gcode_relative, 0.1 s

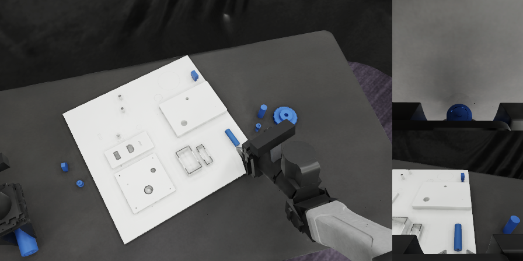R 403 -203 48, 89 26 -38, 28 -96 0, 29. L 342 321 47, -12 -2 -99, 20 -98 0, 29. Camera 159 -2 780, 40 -13 -91, -29 -96 1

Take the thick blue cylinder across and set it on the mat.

T1 G91 G1 X0.0 Y0.2 Z0.4 A0.0 B0.0 C0.0 S28.7
T2 G91 G1 X0.2 Y0.4 Z-0.4 A0.0 B0.0 C0.0 S18.6
